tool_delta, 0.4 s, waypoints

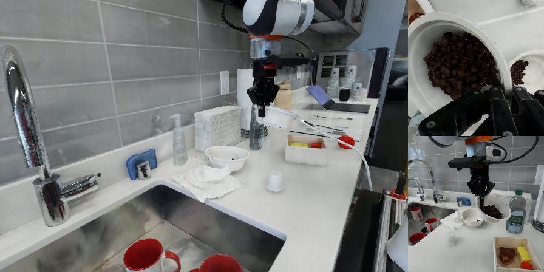R 188 150 689, 2 100 1, -81 2 -59, 8. Camera 338, -1 31 95, 100 4 0

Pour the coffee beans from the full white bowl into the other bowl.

R490626485496500503501
